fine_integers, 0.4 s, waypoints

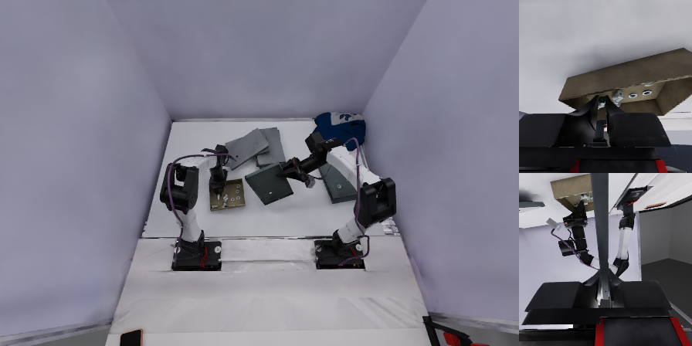R 243 -46 245, -23 83 -51, -97 -18 16, 11. L 267 232 27, -6 1 -100, -14 -99 0, 15. Camera -167 40 969, 50 -1 -87, -1 -100 0
24303,-4646,24455,-17374,15906,11395,1138,26728,23189,2706,-31287,2158,880,1518

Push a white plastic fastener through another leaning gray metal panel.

24302,-4642,24461,-17368,15894,11407,0,28432,9442,13560,-35267,-1603,2836,0
